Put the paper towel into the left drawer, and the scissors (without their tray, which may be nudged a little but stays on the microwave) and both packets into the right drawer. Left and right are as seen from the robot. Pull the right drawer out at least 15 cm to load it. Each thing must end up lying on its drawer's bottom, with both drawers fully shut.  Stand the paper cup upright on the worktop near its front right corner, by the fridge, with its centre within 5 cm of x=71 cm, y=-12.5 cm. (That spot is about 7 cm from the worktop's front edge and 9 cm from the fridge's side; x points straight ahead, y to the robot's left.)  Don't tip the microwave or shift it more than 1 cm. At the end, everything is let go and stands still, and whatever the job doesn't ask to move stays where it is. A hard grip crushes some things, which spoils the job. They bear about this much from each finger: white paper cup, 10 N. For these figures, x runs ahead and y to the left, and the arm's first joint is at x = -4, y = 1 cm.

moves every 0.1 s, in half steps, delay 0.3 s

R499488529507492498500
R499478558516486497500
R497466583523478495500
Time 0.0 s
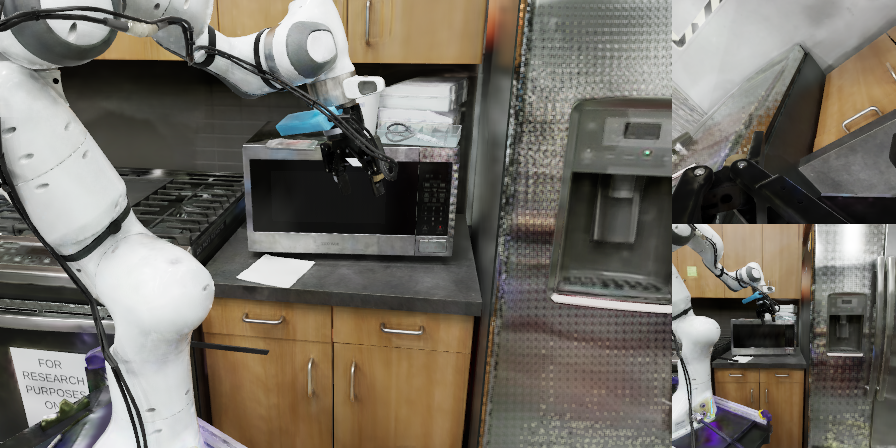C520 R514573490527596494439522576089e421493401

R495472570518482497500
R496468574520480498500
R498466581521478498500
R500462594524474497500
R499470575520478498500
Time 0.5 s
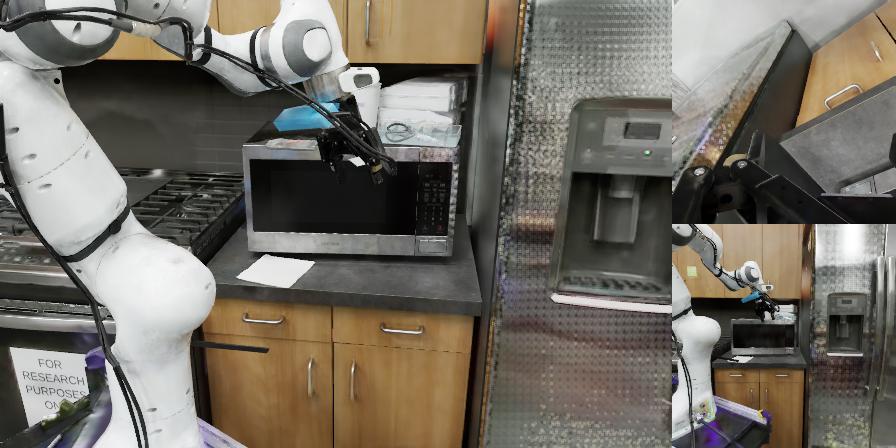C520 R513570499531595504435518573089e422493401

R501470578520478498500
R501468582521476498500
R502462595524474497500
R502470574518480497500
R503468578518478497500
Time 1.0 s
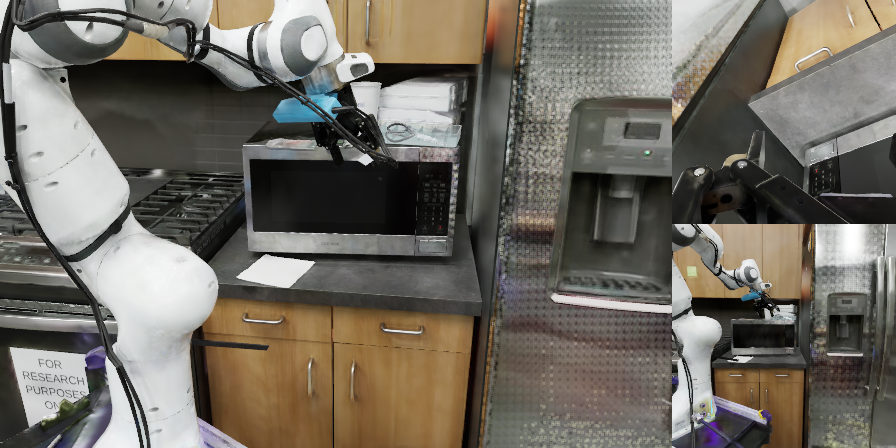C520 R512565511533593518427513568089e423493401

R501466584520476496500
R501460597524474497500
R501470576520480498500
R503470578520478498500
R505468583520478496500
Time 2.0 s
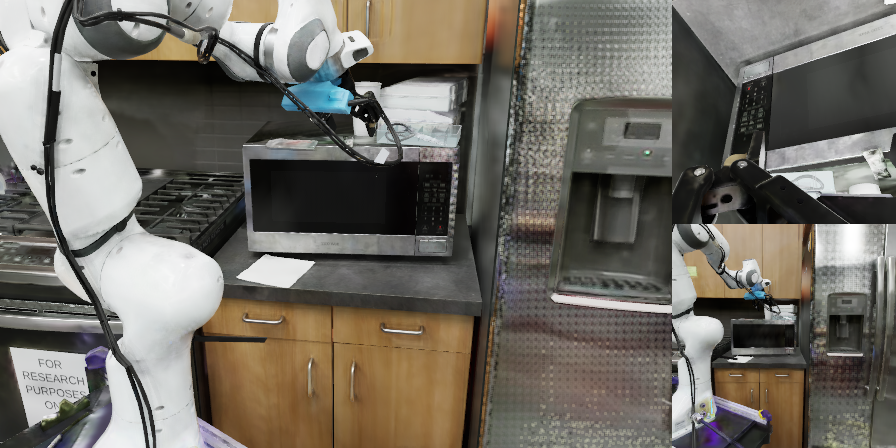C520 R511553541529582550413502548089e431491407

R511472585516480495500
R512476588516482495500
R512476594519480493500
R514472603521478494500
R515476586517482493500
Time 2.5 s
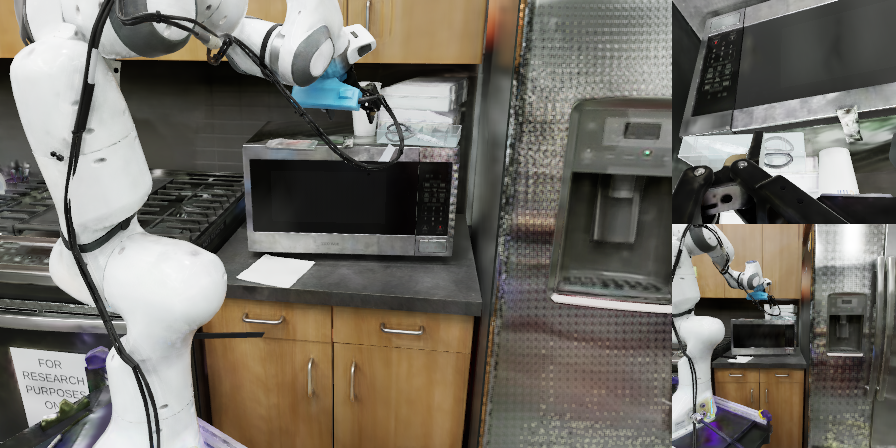C520 R511548555525575562408499538089e437491414

R518478590515484492500
R520478596517484493500
R518476602519482493500
R520480590515484492500
R522482584513486492500
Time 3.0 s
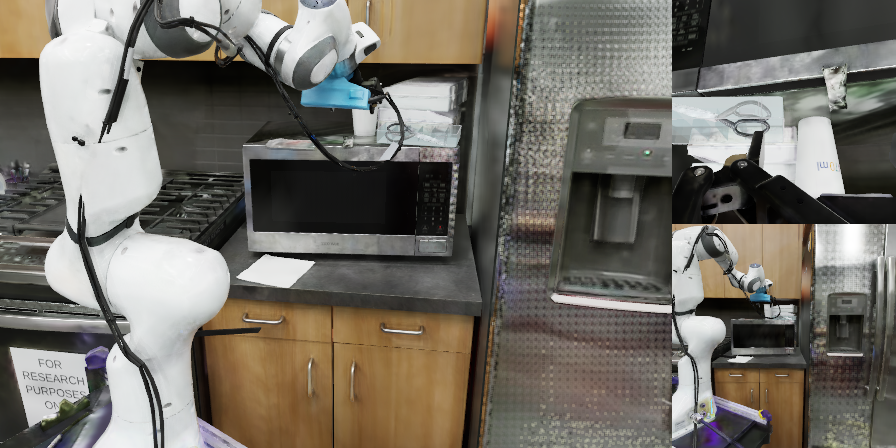C520 R511545569520567571404498528089e441492423

R520484576513488493500
R518484569513490493500
R515484559511492493500
R513486552508492494500
R509486545508494494500
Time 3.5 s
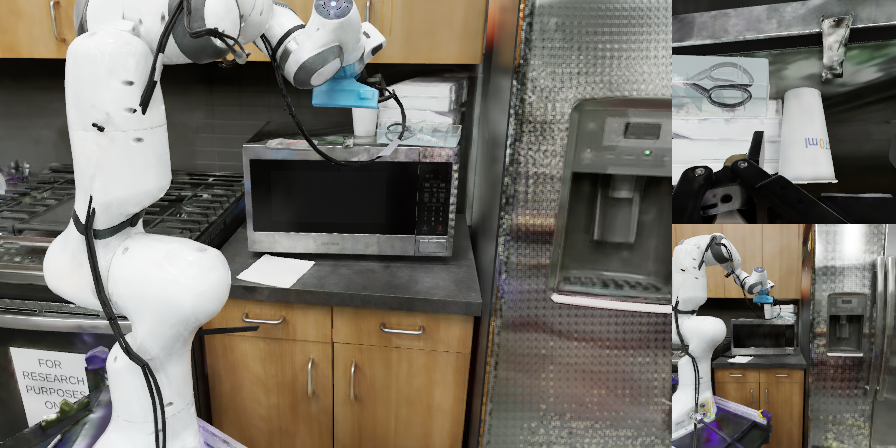C520 R513543582514561578402498520089e445495433

R508488540508494496500
R505490537508494496500
R506490535506494495500
R504490533506494495500
R504492528505494497500
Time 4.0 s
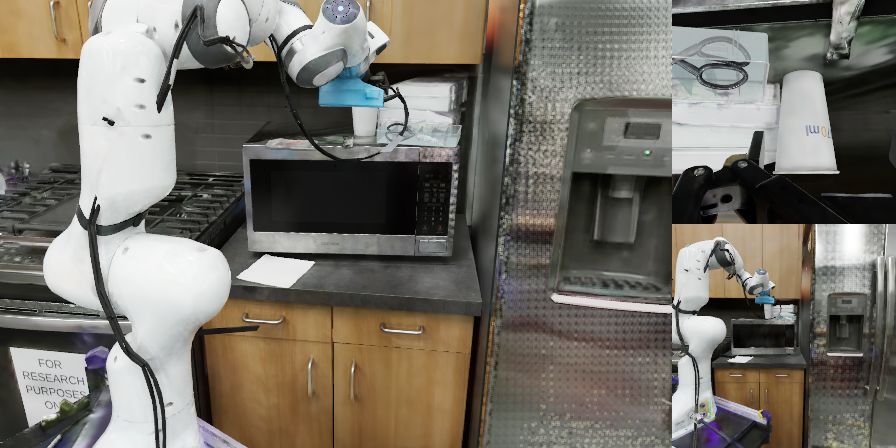C520 R515542589513557581401499517089e447497439

R504492522505496497500
R503494516
R502494513
R503494511
R503494511
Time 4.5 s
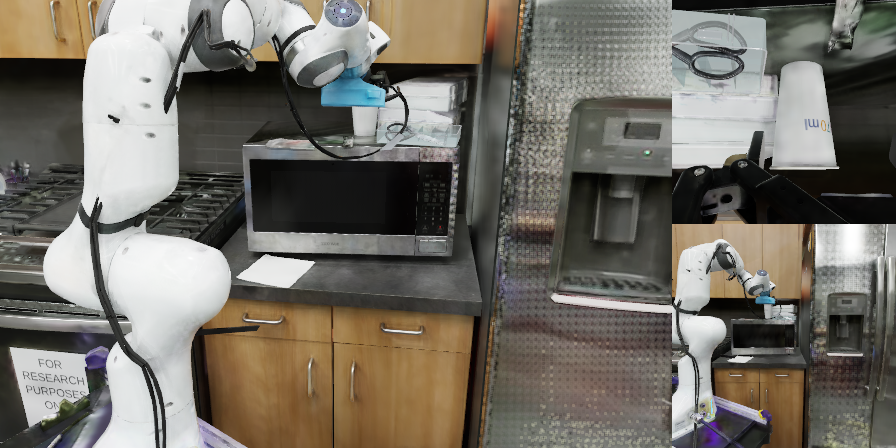C520 R515541592512556582401499515089e447498442

R503496509
R505498506
R503500503
hold
hold
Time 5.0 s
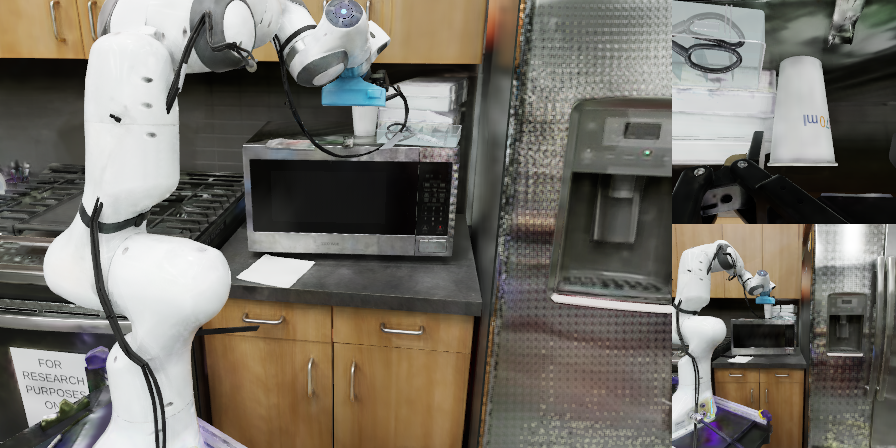C520 R515540593512555583401500514089e448498442

hold
hold
R505510518504500499500
R509522538509500499500
R516532557511500497500
R520540569513502498500
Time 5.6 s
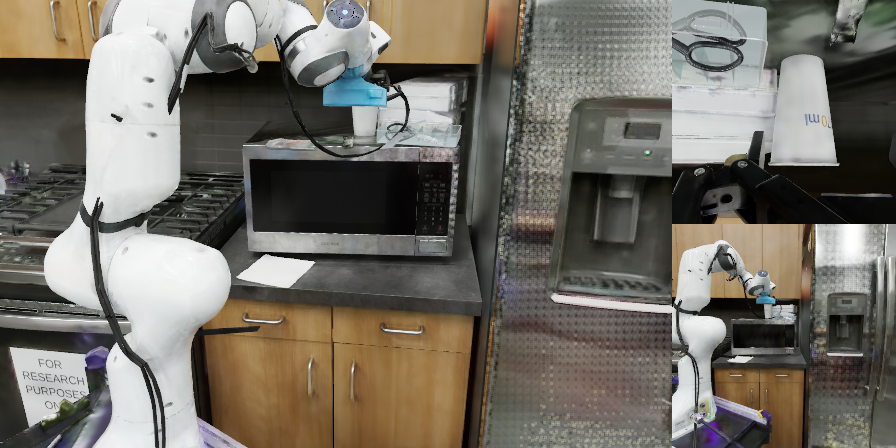C520 R515540594512555583401500514089e448498443

R523540574513502498500
R524536577514502496500
R523526574512502495500
R522516572509502497500
R518506569505502497500
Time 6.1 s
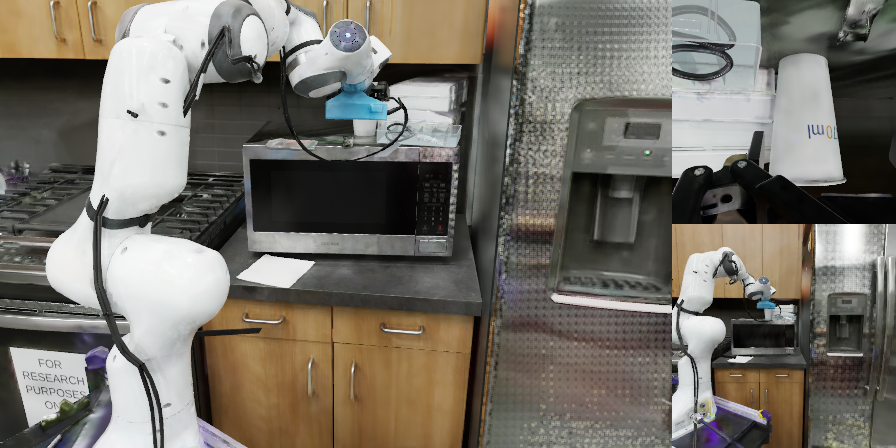C520 R516546602511549586401499514089e451502450

R515500566
R512496562
R507496559
R503498551
R503500545
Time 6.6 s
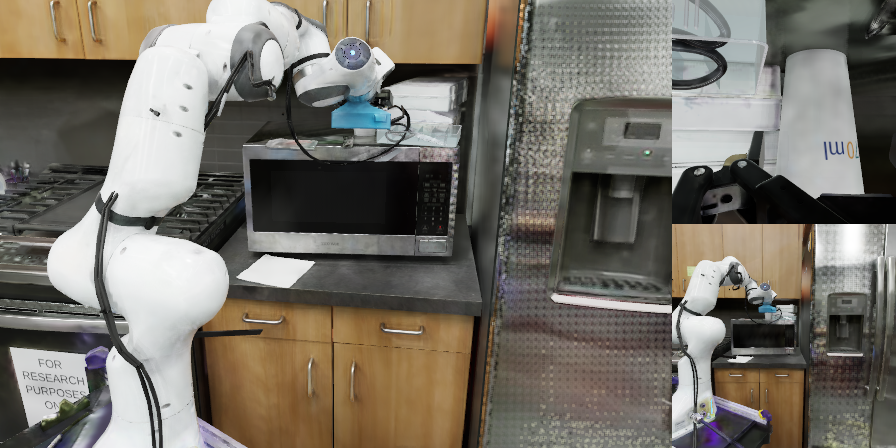C520 R520550614512545589401499514089e455510460

R503500537
R502500532
R500500527
R498500527
R496500526
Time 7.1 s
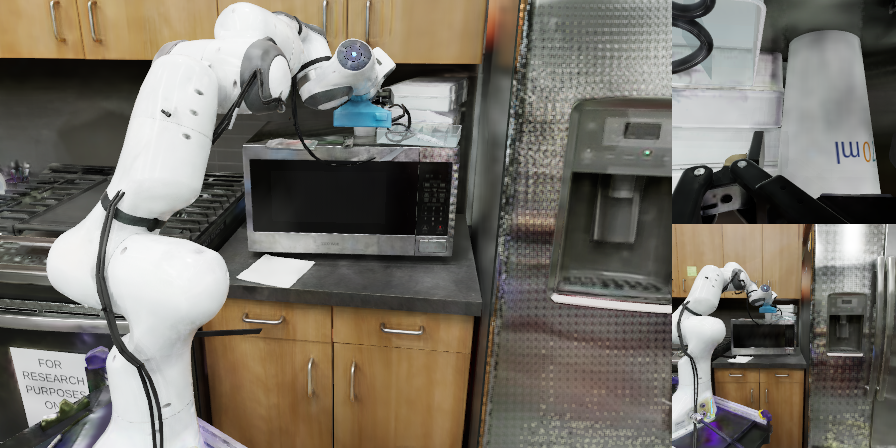C520 R521550620513543589401500514089e457515466

R494500525
R494502519496498501489
R493502515496498501489
R493502510496498501491
R494502506
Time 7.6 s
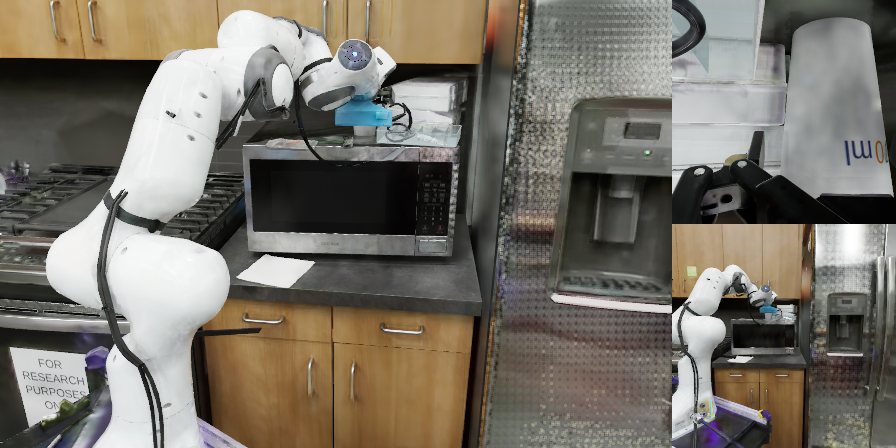C520 R522550624513543589401500515088e458519469

R494502505
R492504504
R493502502
R493502502
R496502501
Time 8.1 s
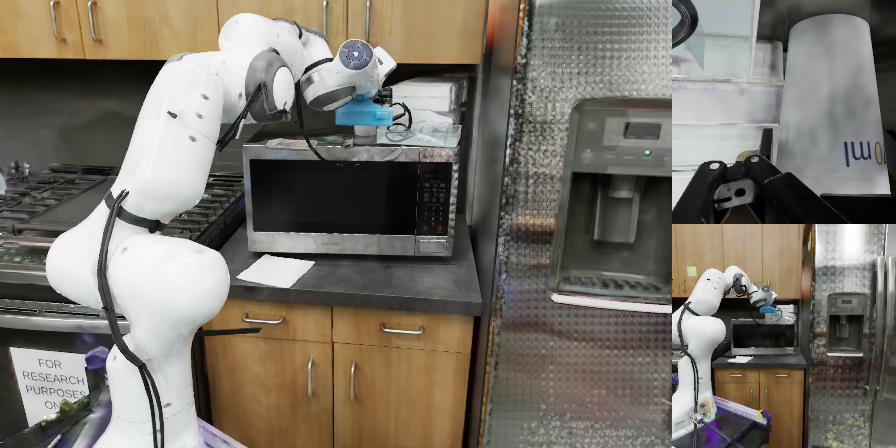C520 R522550626512543589401500514078e458520470

hold
hold
hold
hold
hold
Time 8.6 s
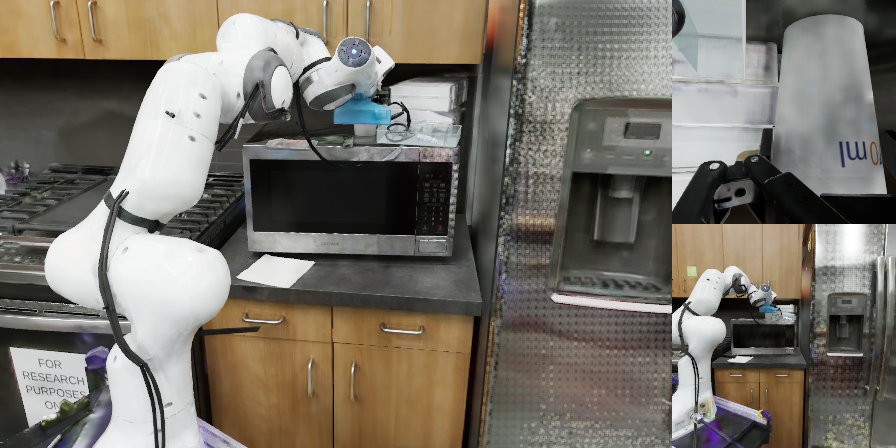C520 R521550626512544589401500514078e457520470

hold
R500480500
R500462500
R500444500
R498434499
R495432477
R488432457
R485448426
R479466401
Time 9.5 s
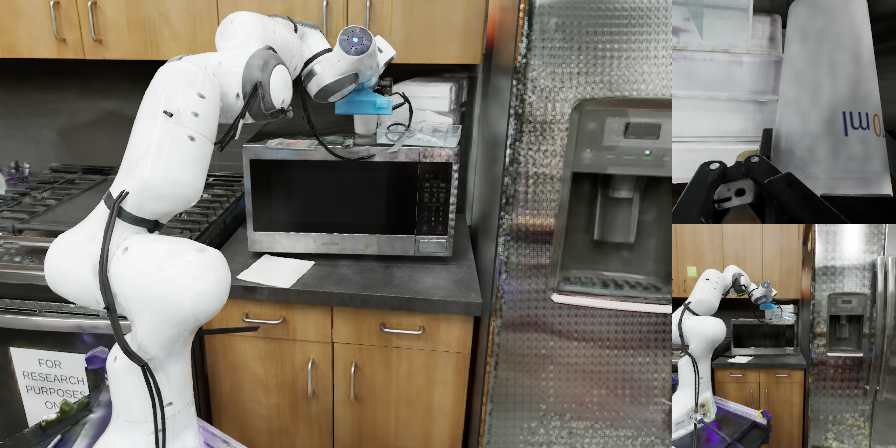C520 R522545626512544589401500514078e457520470

R474484383
R474494397
R467498391
R464500388
R462500379
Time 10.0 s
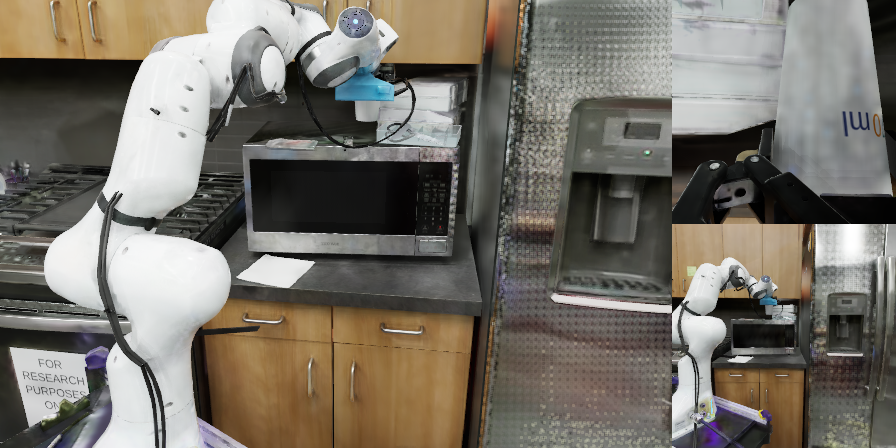C520 R522535619513544589401499515078e455513464

R465498397
R465496392
R464496388
R462498379
R467498397
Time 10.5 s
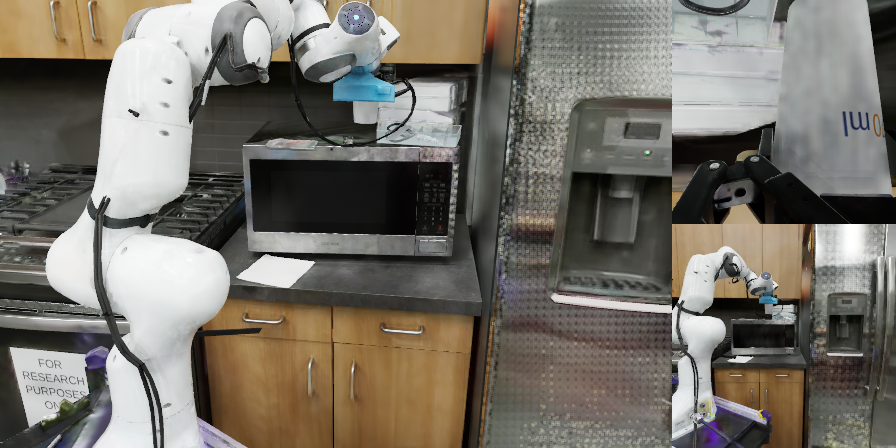C520 R521534604512545589401498514078e452503451

R466498395
R465498391
R464498382
R467498399
R475510398
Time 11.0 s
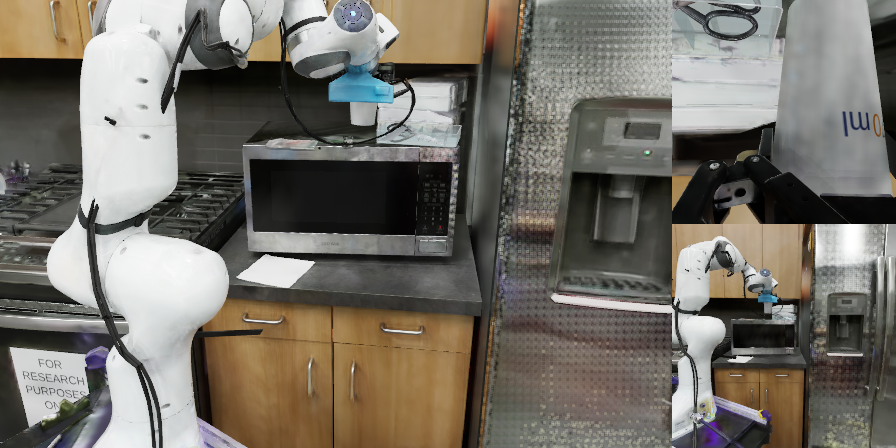C520 R518532589512545589401498514078e447496438

R482522396502500494500
R492534391
R511552405499502496500
R525564422
R534574439499502496500
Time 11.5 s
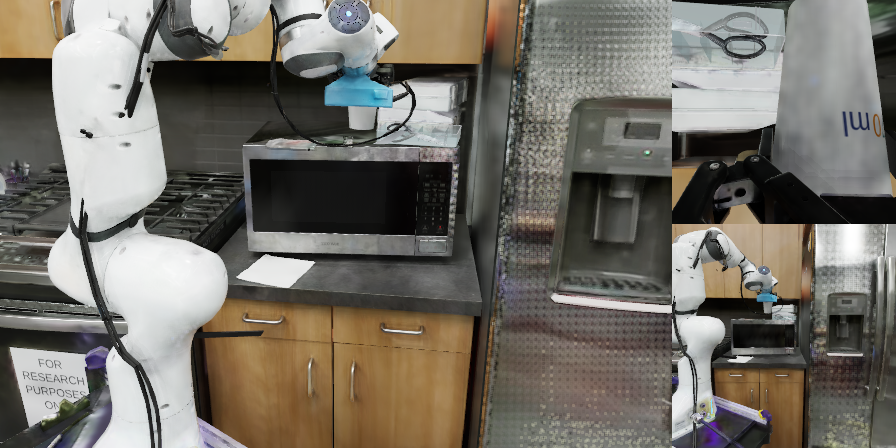C520 R517533574513544589401498516078e443493427

R523558459
R529558469501502496500
R536562480501502496500
R546574481501504496500
R538562485
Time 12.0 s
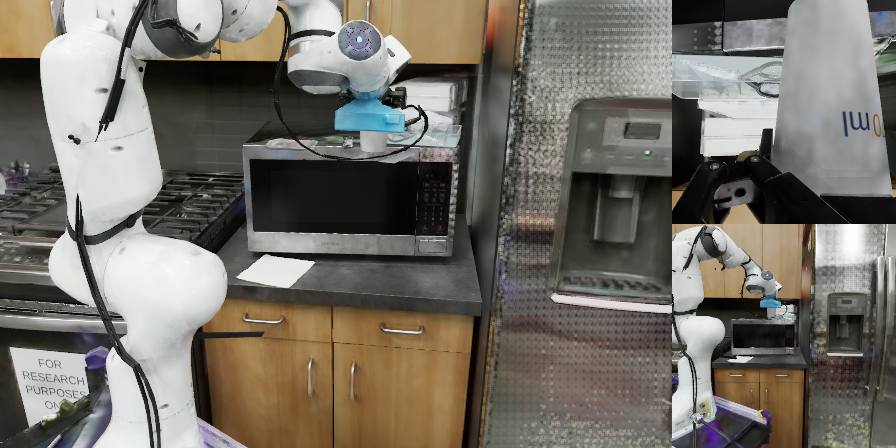C520 R524543564516545588402498518078e442492423

R542564486499504496500
R545562489500504494500
R554566490502504494500
R544552493
R550556493502502494500
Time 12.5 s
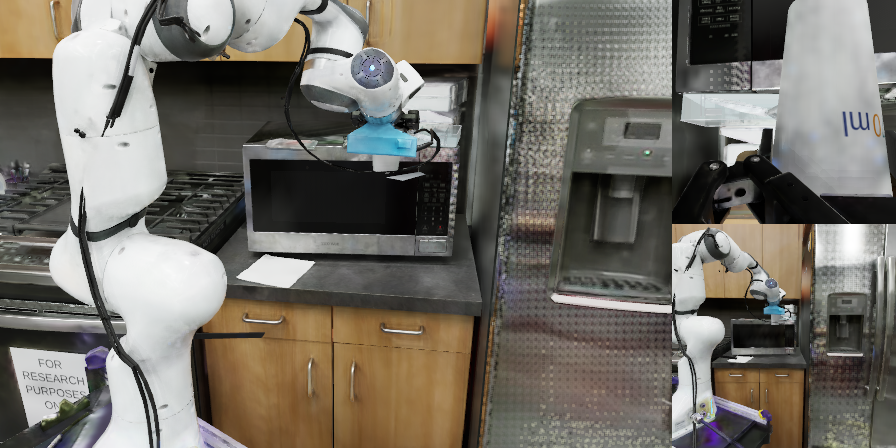C520 R531555561518546587402498521078e445493427

R552560493502504494500
R559566491502506494500
R548554494499504496500
R550558495499504496500
R552560495502504494500
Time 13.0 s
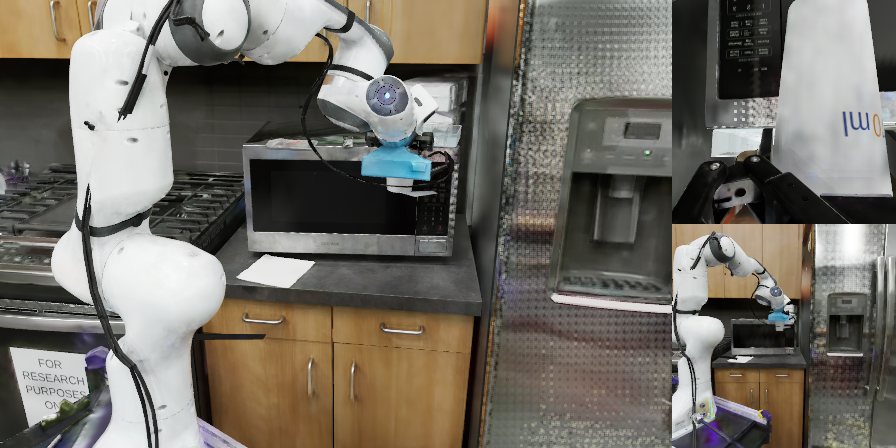C520 R539565559520546587403498523078e449495432

R559568493502506494500
R548554494502504494500
R552558493500504494500
R554560494502506494500
R559568493502506494500
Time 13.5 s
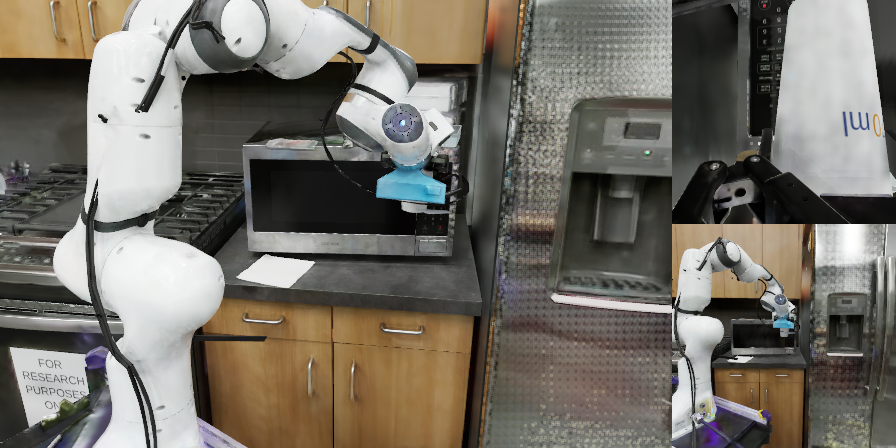C520 R549578557522546586404498526078e455498438

R548556494501506496500
R548564494499504496500
R547568496500506494500
R547574496502506494500
R542586499502504494500
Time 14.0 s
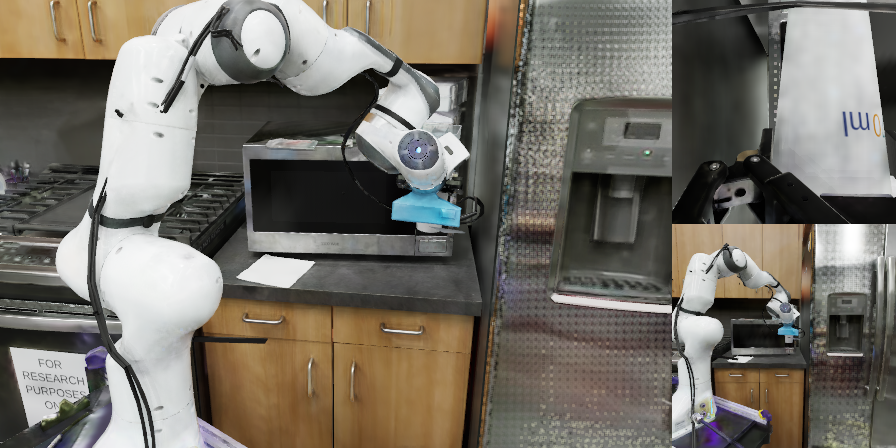C520 R557588555525546585404498529078e460502444

R535594501499504496500
R529588503500504494500
R521588507500504494500
R515582507502502494500
R511572504
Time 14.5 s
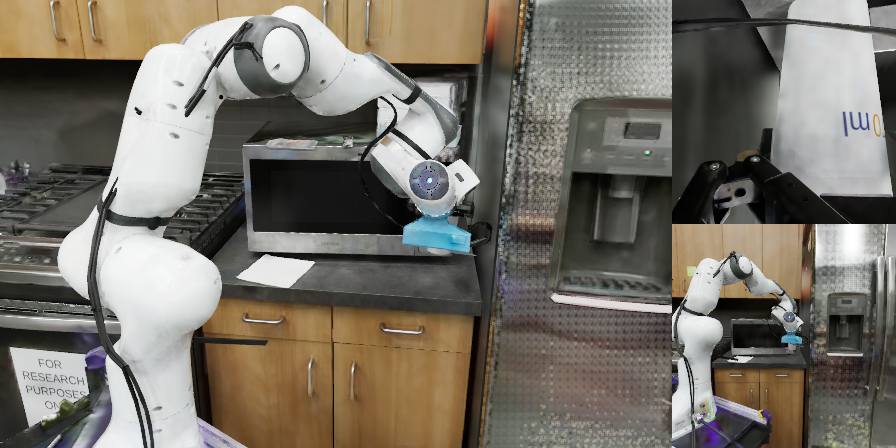C520 R564603555526547584405498531078e467509451

R511562499
R509550497500502494500
R508536496500504494500
R506530495500504494500
R504524495
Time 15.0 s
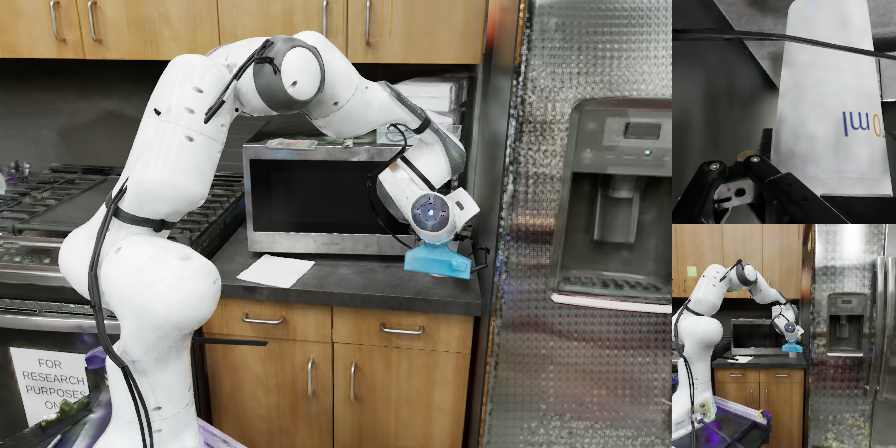C520 R566618556526546585405498531078e472515456

R502524494
R502522492
R500522492
R501522490
R502518488
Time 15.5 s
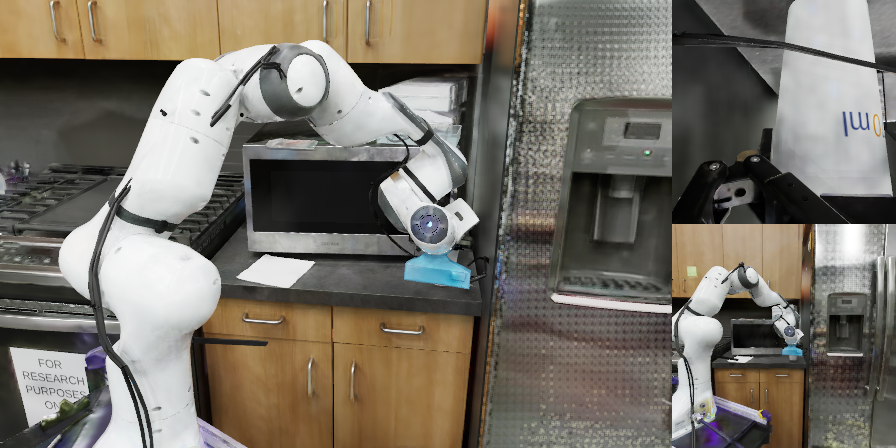C520 R566623556527546584405498531078e474518458

R501514490
R501510490
R500506492
R500504492
R500504492
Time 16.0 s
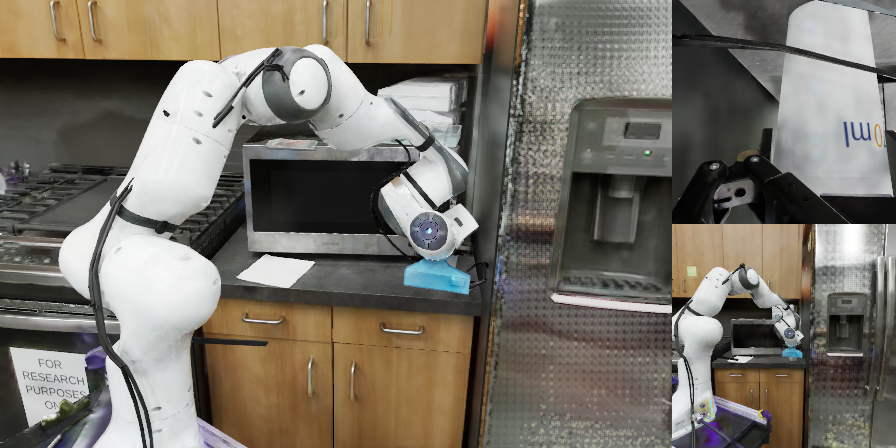C520 R566625555527546584405498531078e474519459

R500506492
R498506493
R495504494
R493502496
R494500498
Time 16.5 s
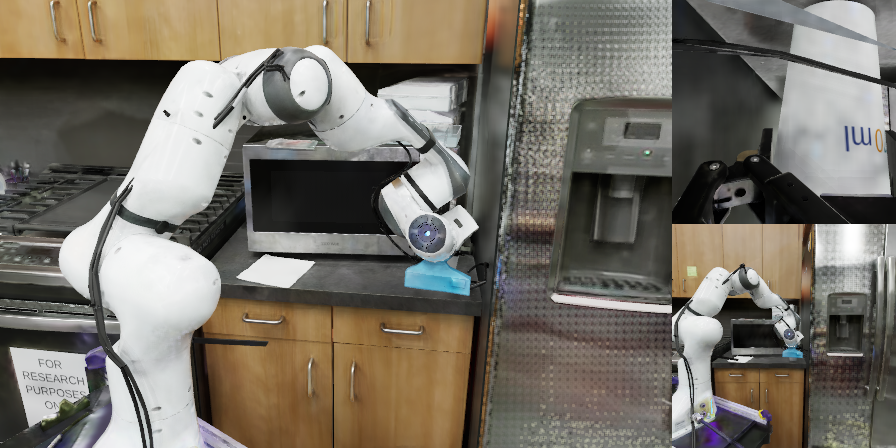C520 R567626555529545584405500532078e474519459

R496498499
R496496499
R498496499
R498496499
R499496497
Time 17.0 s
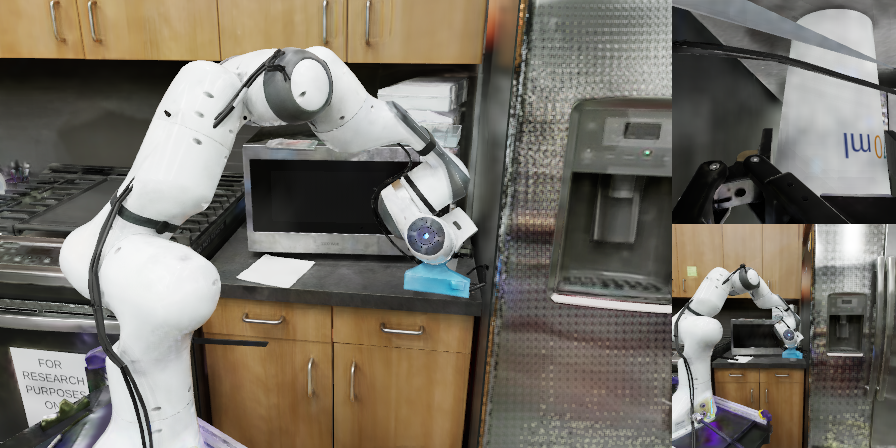C520 R566627554529546584405500532078e475519459

R499496497
R499496497
R499496497
R499496497
hold
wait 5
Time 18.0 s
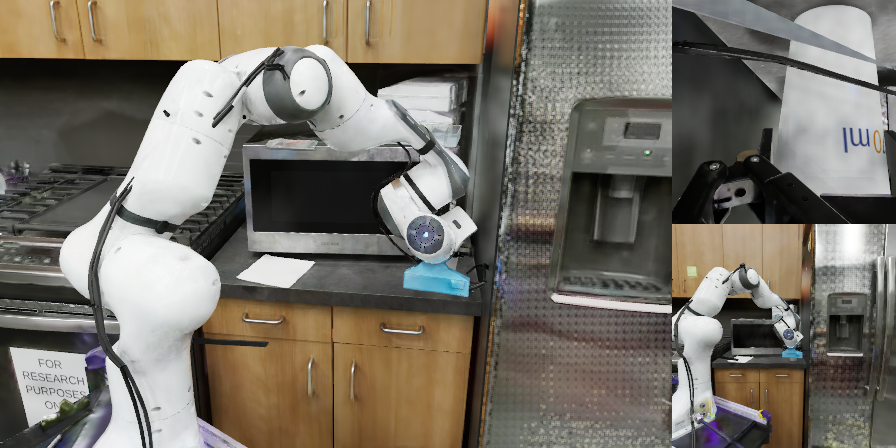C520 R566626554529546584405500532078e474518458

R500500500500498500511
R500500500500498500511
R500500500500498500509
R499500502
R499500502
hold
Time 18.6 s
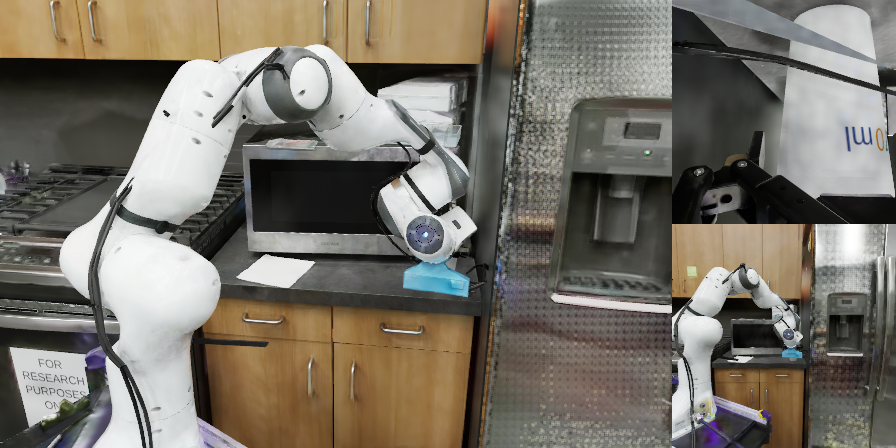C520 R566626554529546584405500533089e474518458

hold
hold
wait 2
R492502472
R482502444
R480502443
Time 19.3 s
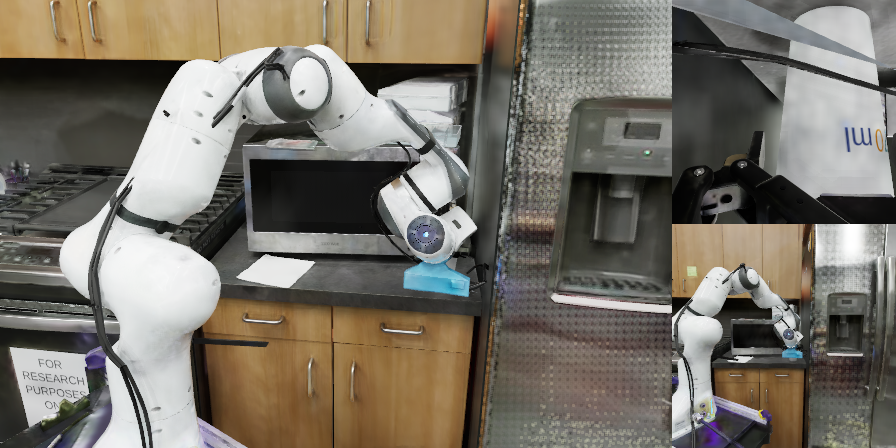C520 R566626554529546584405501532089e474518458

R473500426502500501500
R469496419
R471494432
R461504429507506513500
R455514429509512524500
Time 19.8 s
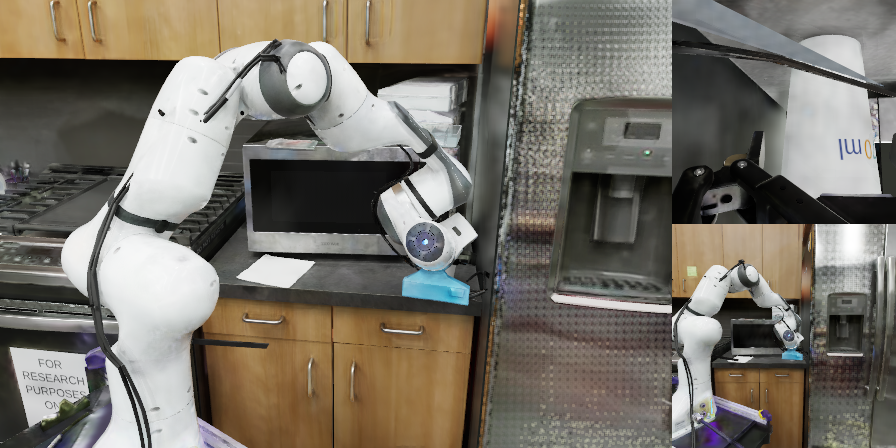C520 R564628546528547584405500532089e474516455

R461514444509510524500
R461520452511516533460
R460524460512520542460
R457530463514522548460
R454534465517524552464
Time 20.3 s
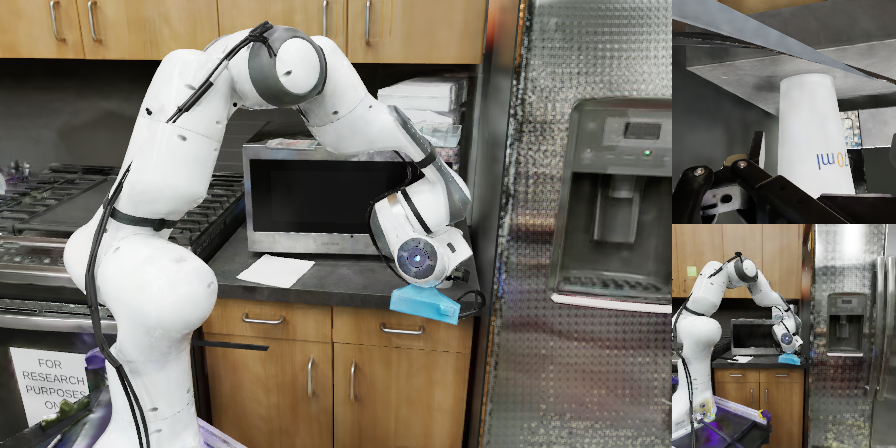C520 R558631535527547584406493534089e473511450

R457534463517524553474
R458536462517526553483
R459536464516526555493
R459538464516526555500
R462540467516526555500
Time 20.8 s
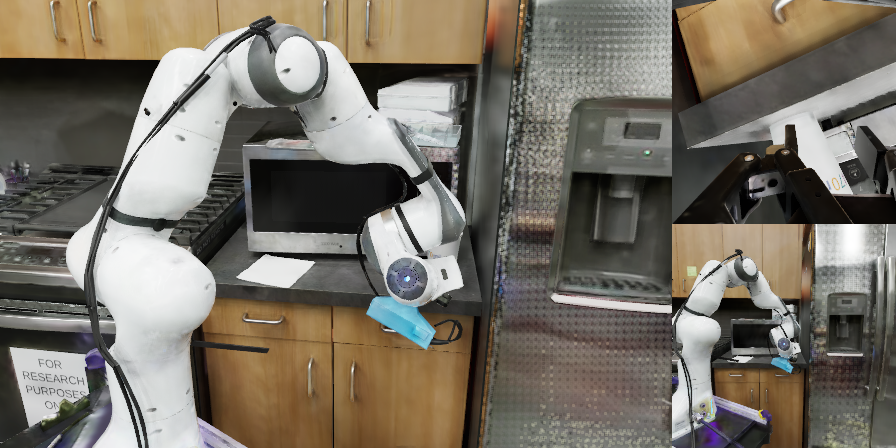C520 R549638528523549584418463543044e474511448

R465542470514526555500
R470548474514526555500
R477552480514526555500
R485558489514526557500
R492564493512526556500
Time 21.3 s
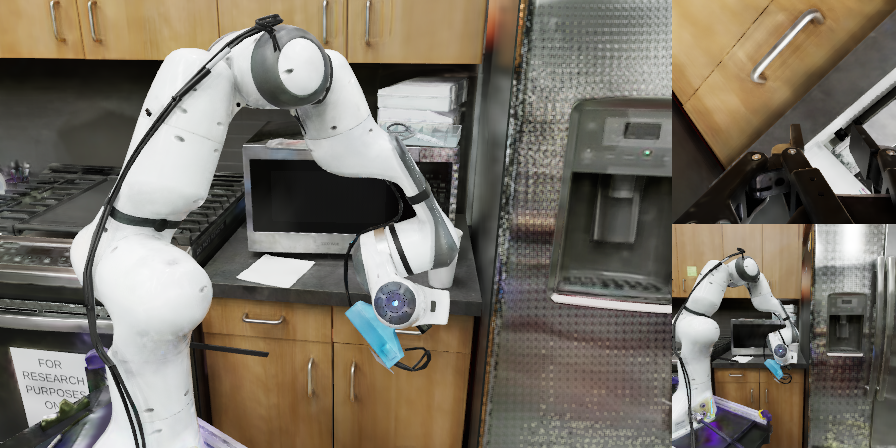C520 R541644522519548585439438549040e475511447

R499568502512526556500
R506570508512526556500
R516576524510526555500
R523584534510526555500
R527584555509522545500
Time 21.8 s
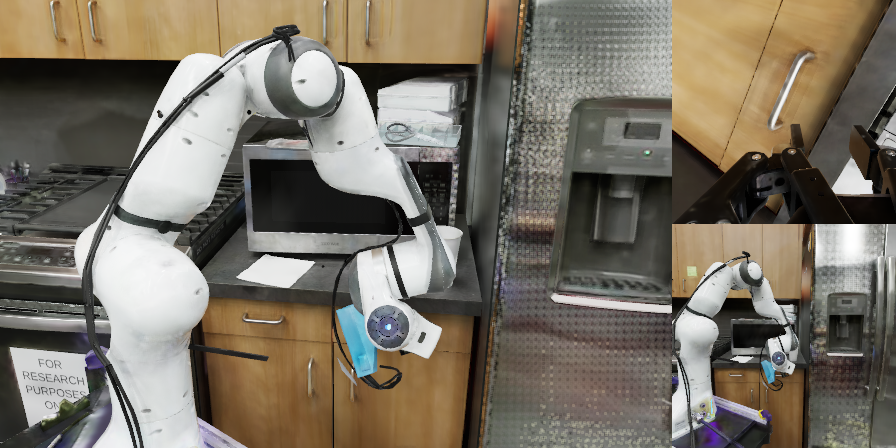C520 R535654519515548587473418550040e480515448

R530580566506516533500
R530568560504512522500
R531556556502512515500
R531548548499510510500
R530542543498510506500
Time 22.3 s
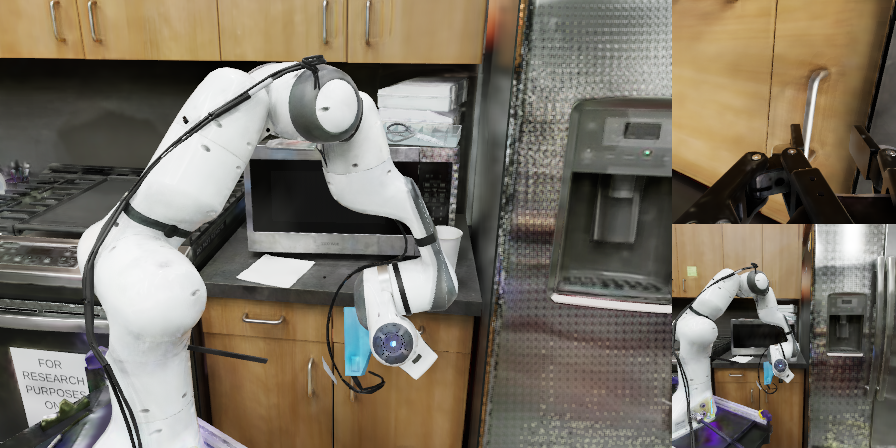C520 R535664526511547588500412547040e486523452

R528540538496510505500
R523538526494510505500
R520536523494508505500
R519534521494508505500
R521532521494508505500
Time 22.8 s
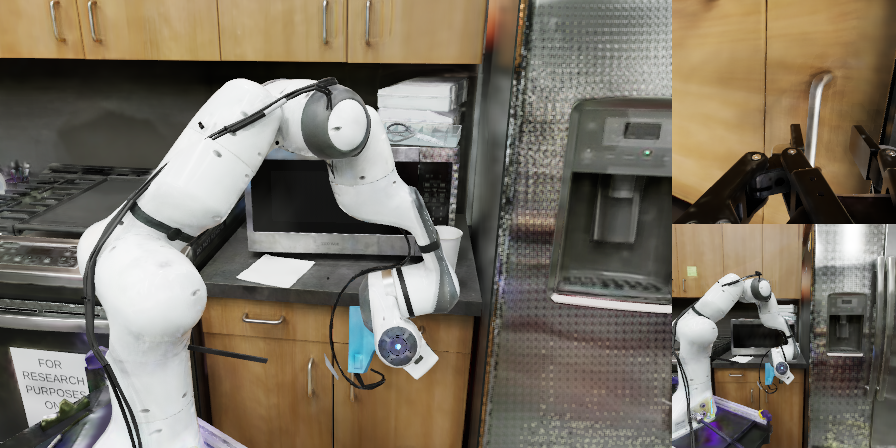C520 R537667534511545589504411545040e489529455

R520530523494510505500
R520530523494510505500
R517530520494508505500
R515530513494508505500
R515530507494508505500
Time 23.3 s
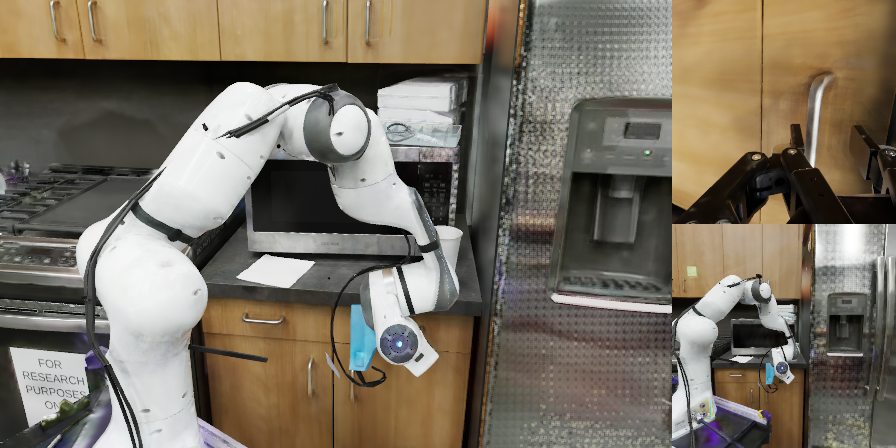C520 R538668537511545589504411545040e489531457

R516530503494508505500
R516528503494508505500
R516528503494508505500
R511524504497508503500
R508518502
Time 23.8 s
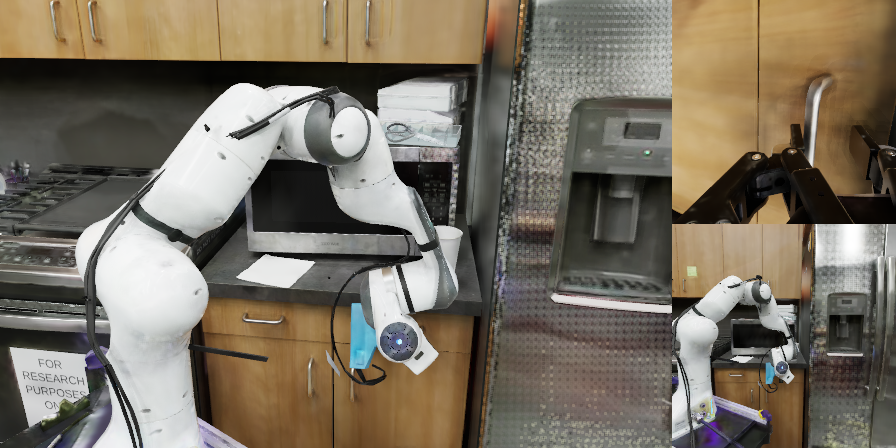C520 R538669539511545588504411545040e489532458

R504512499
R505504497
R506498495
R503494497
R501494498
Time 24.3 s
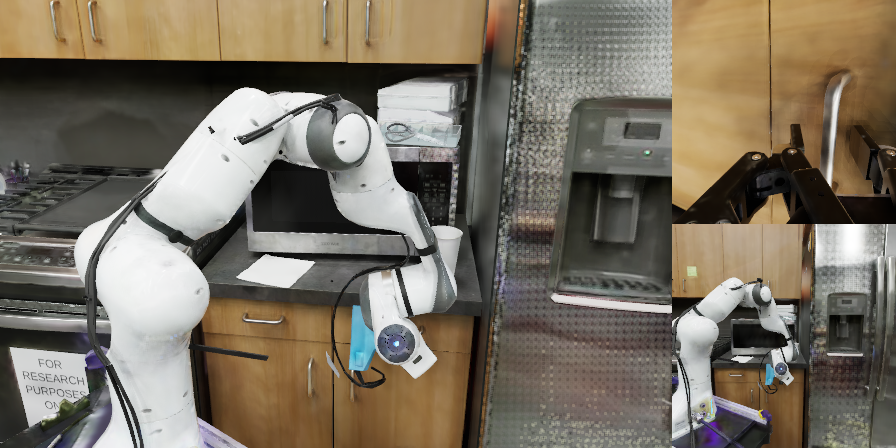C520 R539672539513547587508412546040e490535459

R496494499
R496494501
R496494499
R496494499
R498494499
R499494497
